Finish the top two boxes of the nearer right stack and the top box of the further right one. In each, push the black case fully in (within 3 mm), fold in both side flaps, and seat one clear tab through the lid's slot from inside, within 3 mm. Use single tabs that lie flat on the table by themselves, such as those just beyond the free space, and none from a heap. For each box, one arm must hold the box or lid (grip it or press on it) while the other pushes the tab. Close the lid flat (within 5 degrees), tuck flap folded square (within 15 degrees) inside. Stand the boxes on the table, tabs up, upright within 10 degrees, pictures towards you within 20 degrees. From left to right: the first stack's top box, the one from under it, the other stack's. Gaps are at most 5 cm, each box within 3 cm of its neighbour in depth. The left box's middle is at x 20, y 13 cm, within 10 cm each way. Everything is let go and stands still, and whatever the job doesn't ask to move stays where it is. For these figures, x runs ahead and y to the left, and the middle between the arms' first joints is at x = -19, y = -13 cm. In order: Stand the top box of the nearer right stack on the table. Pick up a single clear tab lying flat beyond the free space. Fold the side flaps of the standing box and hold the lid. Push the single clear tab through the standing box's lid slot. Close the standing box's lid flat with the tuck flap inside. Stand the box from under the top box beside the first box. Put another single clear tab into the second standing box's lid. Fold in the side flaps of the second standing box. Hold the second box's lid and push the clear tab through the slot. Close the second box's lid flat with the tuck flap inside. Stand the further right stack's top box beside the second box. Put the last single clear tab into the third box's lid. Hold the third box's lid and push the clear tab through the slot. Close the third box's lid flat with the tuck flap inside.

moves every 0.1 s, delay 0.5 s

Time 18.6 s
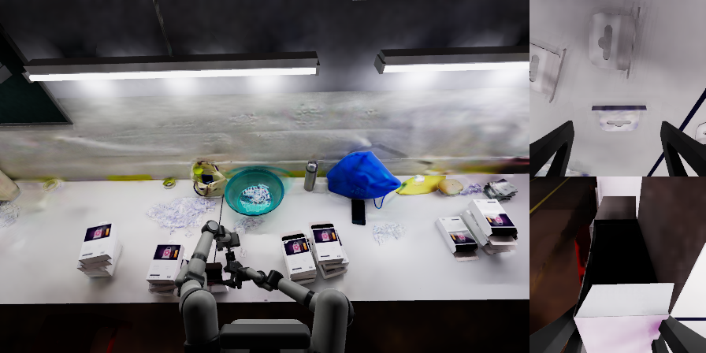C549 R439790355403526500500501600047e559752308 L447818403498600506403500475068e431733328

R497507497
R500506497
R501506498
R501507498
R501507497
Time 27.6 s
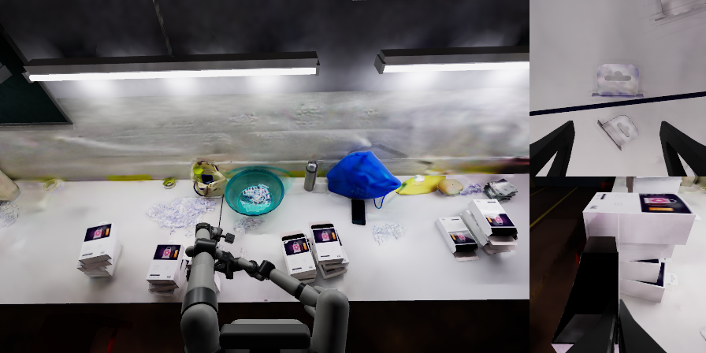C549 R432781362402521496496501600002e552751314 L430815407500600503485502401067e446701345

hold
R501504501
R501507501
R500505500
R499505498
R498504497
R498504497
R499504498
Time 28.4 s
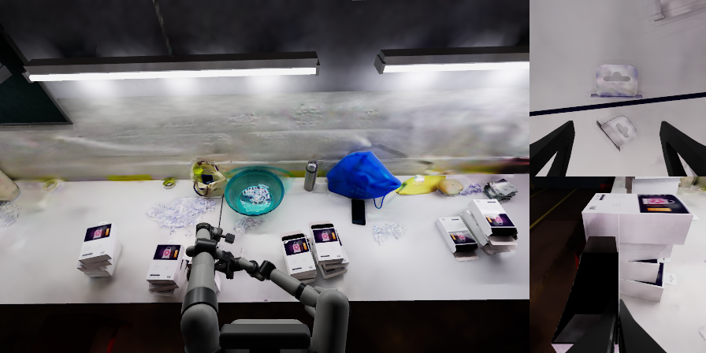C549 R433781363402520497497501600002e553751313 L430815406499600502486502401067e446701345

R499504498
R500504498
R500504498
R500504498 L503507500
R500504498 L505514501500501499500
R500504498 L507519501
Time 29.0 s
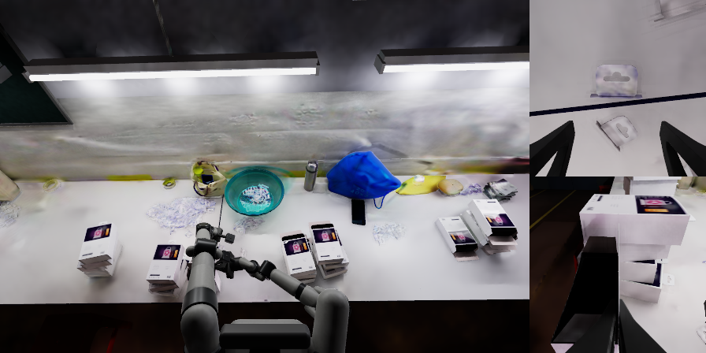C549 R433781363402520497497501600002e552751313 L430815406499600502486502401067e446702344

R500504498 L507519500500502499500
R500504498 L503511500
R500504498 L500504501
R500504498 L498499503
R500504498 L498498504
R500503498 L498498504
R500504498 L498498503
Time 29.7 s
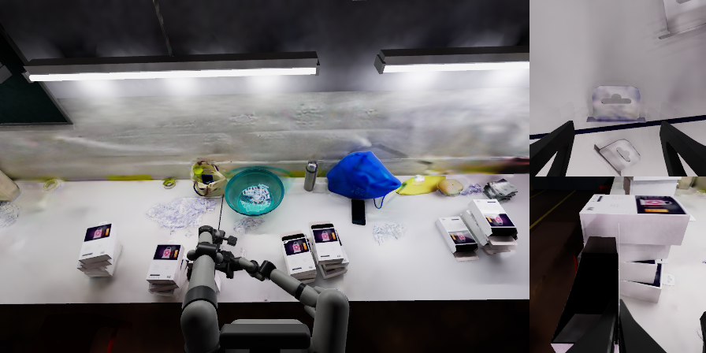C549 R433781363402520497497501600002e552751313 L433823405501600501484501401067e446707344

R500504498 L499498503
R500504498
R500504498 Le505503499
R500504498 Le508507497
R500504498 Le507509494
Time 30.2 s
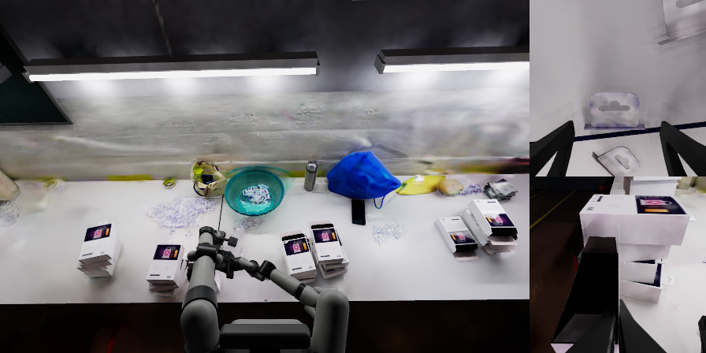C549 R433781363402520497497501600002e552751313 L433823406501600501484502401067e446708344

R500504498 L497500500e500511490
R500504498 L497499500e487511486
R500504498 Le472508484
R500504498 L500501497e459508481
R500504499 L501505489497499499500e449510478
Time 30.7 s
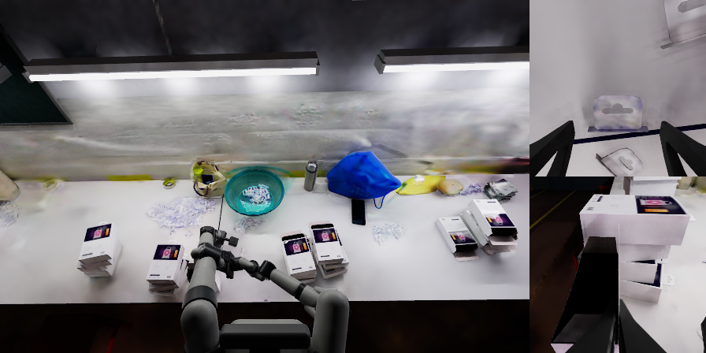C549 R433781363402520497497501600002e552751313 L434823406500600501483501402067e447710343

R500504498 L501510480495499499500e446514476
R500504499 L497515474494498499500e456518477
R500504498 L493519473493498500500e469524479
R500503499 L501520473493500498500e476527479
R500504498 L512521473493501497500e482530478
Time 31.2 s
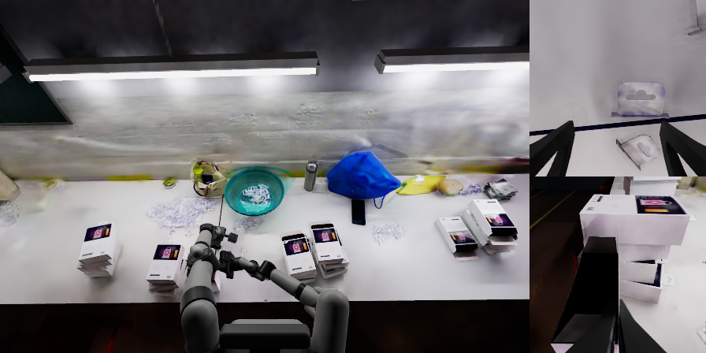C549 R432781363402520497497501600002e552751313 L434818413499600507482507402067e441714338

R500504498 L516522472493501497500e488533478
R500504498 L518523471492502496500e494526482
R500504498 L520523471492503496500
R500503498 L520522472492503496500
R500504498 L522518476493503496500
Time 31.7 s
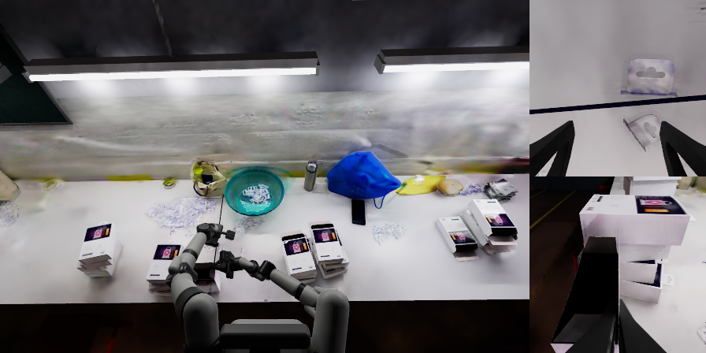C549 R432781363402520497497501600002e552751313 L428817414497600508485508401067e425721330

R501504499 L513512483495502498500
R501504498 L508506491498501499500
R500503499 L504502496
R500503499 L501501498
R500503499 L500501498
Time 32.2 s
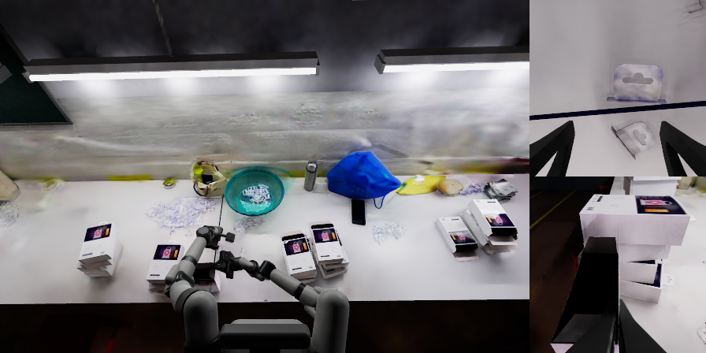C549 R432781363402520497497501600002e552751313 L431821409499600503485503401067e423728326

R501504499 L500501498
R501504499
R500503498
R500503499
R500504498
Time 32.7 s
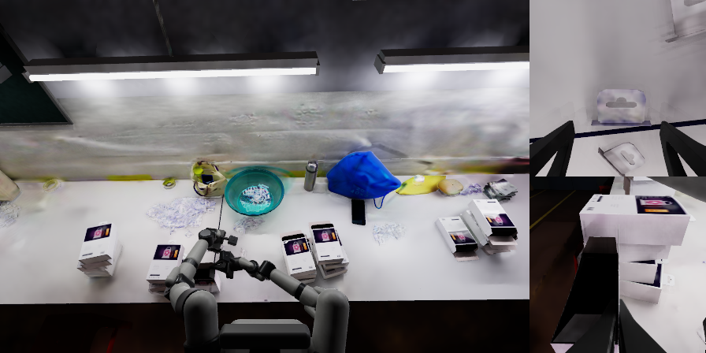C549 R432781363402520497497501600002e552751313 L433822407500600502484502401067e422729325

R501503499 L500504499500500500512
R501503498 L500507499500500500512
R501504498 L500508499500500500508
R501503499 L500508500
R501503499 L502505502
R501503499 L502503502
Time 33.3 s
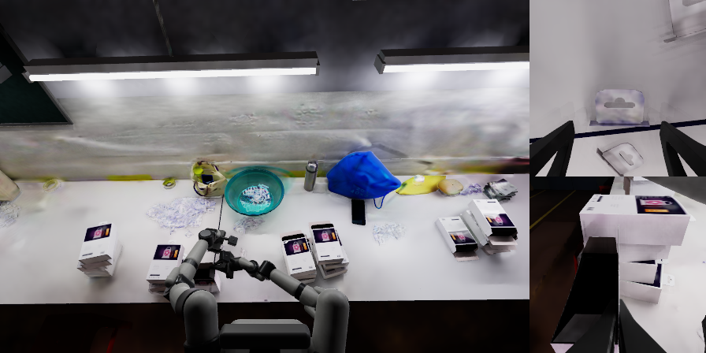C549 R432781363402520497497501600002e552751313 L433822407500600502484502401071e422730324

R501503499 L502502502
R501503499 L501502501
R501503499 L501501501
R501503499
R501503499
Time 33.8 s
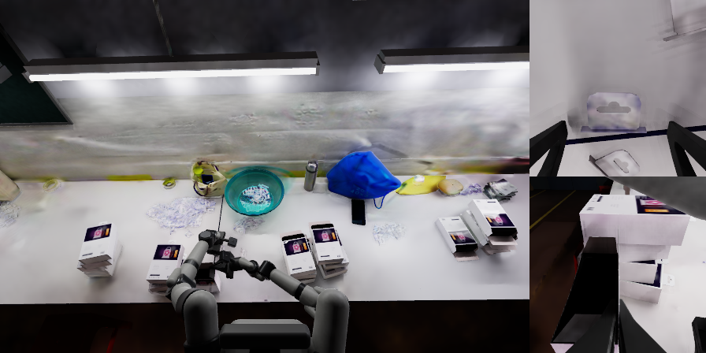C549 R432781363402520497497501600002e552751313 L432825406500600501486501401079e423730325

R501503499
R500503499
R500503498
R501503499 L501502500500500500462
R501503499 L501502500500500500462
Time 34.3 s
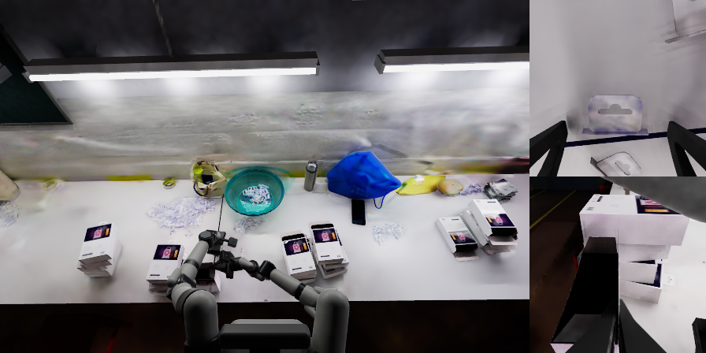C549 R432781363402520497497501600002e552751313 L432825406500600502485502401079e424730325

R501503499 L501501500500500499474
R501503499 L500500500500500500491
R501504499 L500500500500500500491
R501504499 L500500500500500500491
R501503499
R501503499
R501503499
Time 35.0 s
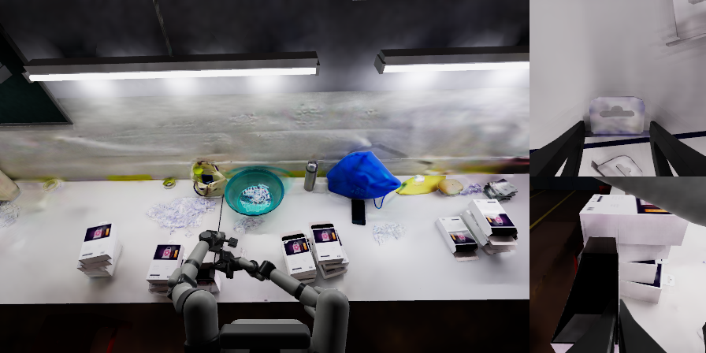C549 R432781363402520497497501600002e552751313 L432826406500600502484502401050e425729326

R501503499
R500503498 Le503487509
R501504498 Le508476517
R501504499 Le514473520
R501503499 Le519476519
R501503499
R501503499
R501503499
R501503499
R501504499
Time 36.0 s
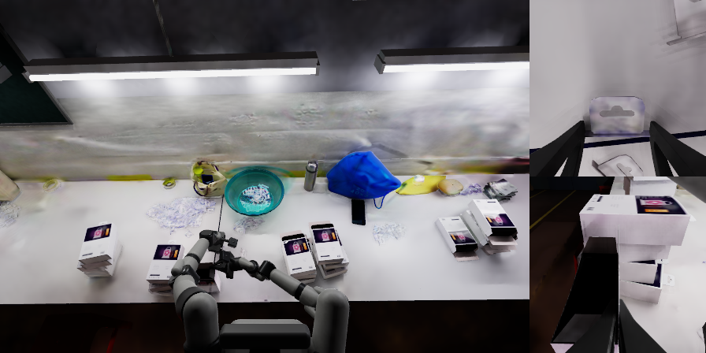C549 R432781363402520497497501600002e552751313 L432826406500600502484502401050e427722331

R501503499
R501503499
R501503499
R501504499
R501503499
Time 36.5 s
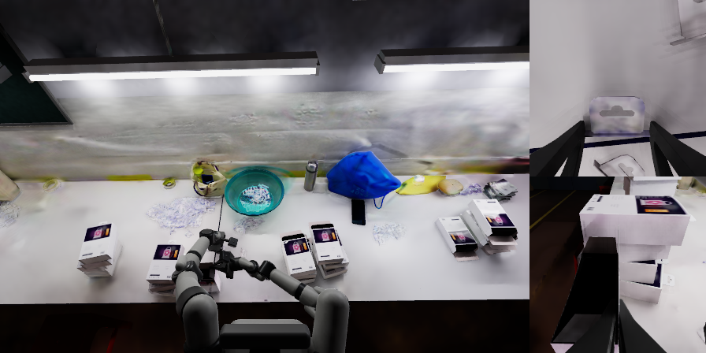C549 R432781363402520497497501600002e552751313 L432826406500600502484502401050e430720333

R501503499
R501504499
R501503499 L501493501500494497490
R501503499 L502486500500488494490
R501503499 L500485501501477494490
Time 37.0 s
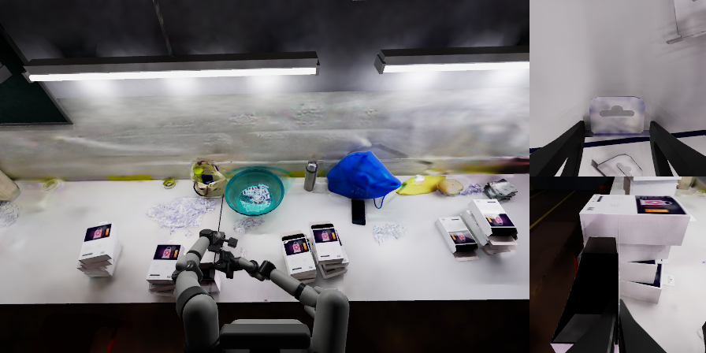C549 R432781363402520497497501600002e552751313 L432826406500600502484502401050e429719332

R501503499 L496488502501469495490
R501503499 L497493502502475497490
R501503499 L501496501501483498490
R500503499 L502498500501486499490
R501504499 L501499500501485499490
R501503499 L502498500501475498490
R501503499 L502498499502464497490
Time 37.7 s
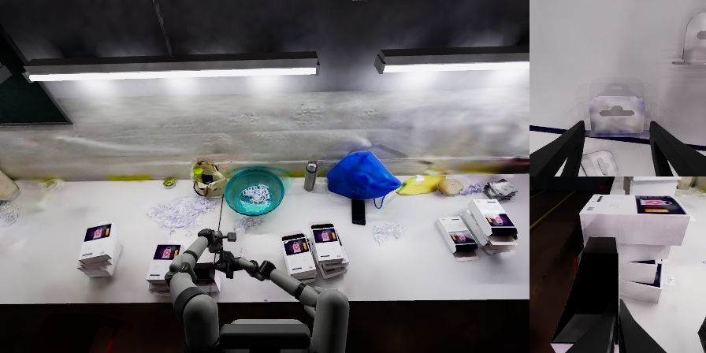C549 R432781363402520497497501600002e552751313 L433822405509599504521502402050e425718330

R501503499 L503498498502460497490
R501504499 L504500496501460498490
R501503499 L503501496500470499490
R501503499 L509501498500481498490
R501503499 L509499499500486499490
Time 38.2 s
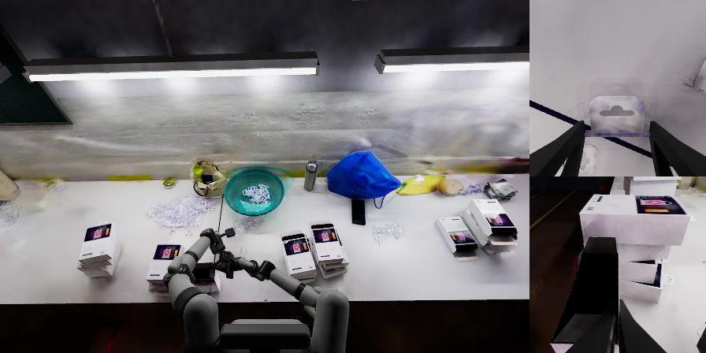C549 R432781363402520497497501600002e552751313 L434821405510599510558502419050e424720329

R501503499 L505498500500486499490
R501503499 L505499500500479499490
R501503499 L506500498500471499490
R501503499 L509506496499474499490
R501503499 L511513495499480498490
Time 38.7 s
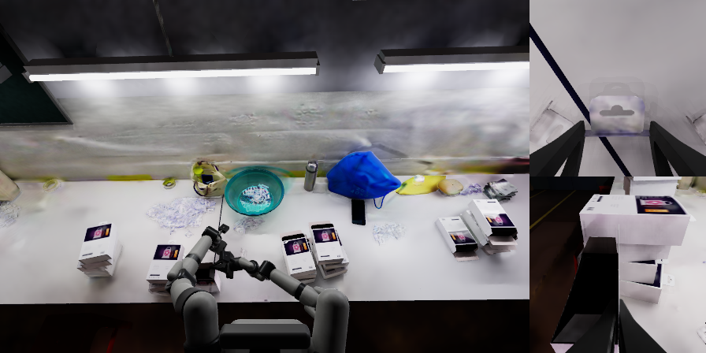C549 R432781363402520497497501600002e552751313 L432822403505599515590502457050e425727327

R501504499 L508511496499490499490
R501503498 L504507498499497499490
R501503499 L501502501500500500517
R501503499 L500499502501500500517e503505498
R501503499 L501498502501500500513e502506497
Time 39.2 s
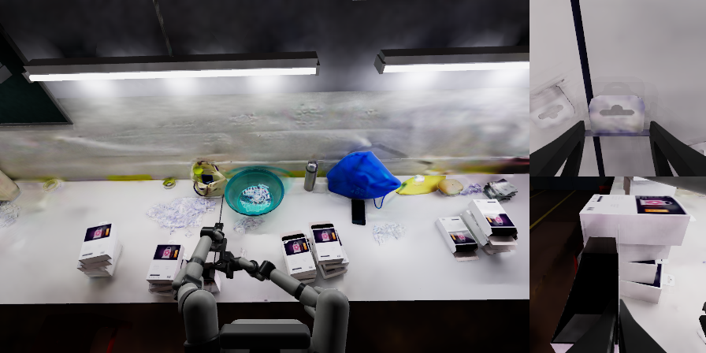C549 R432781363402520497497501600002e552751313 L433823403499599517600502497050e429735326

R501503499 L503499501
R501503499 L503498502
R501503499 L502497502
R501504499 L500498501
R501503498 L500490501499508500500
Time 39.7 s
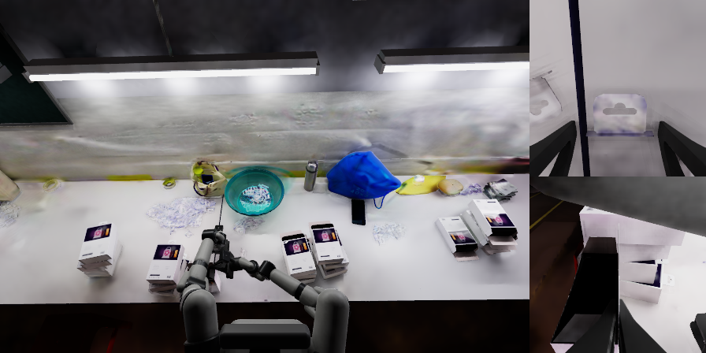C549 R432781363402520497497501600002e552751313 L433826402498599516600502501065e432738325

R501503498 L499483501499515500500
R501503499 L492484504498528502500
R501503498 L483489506498537504500
R501503499 L480492507497545505500
R501503499 L479492508497549505500
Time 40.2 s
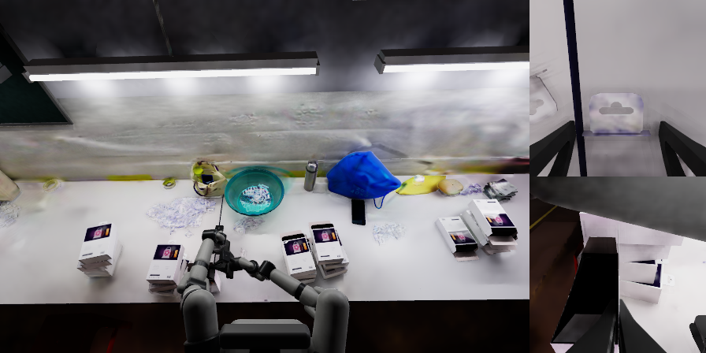C549 R432781363402520497497501600002e552751313 L436825402501599514600500496065e431736326

R501503499 L481492508498550505500
R501503499 L484494507499551505500
R501503499 L486497503499548506500
R501503499 L487498500499544506500
R500503499 L490498500499532505500
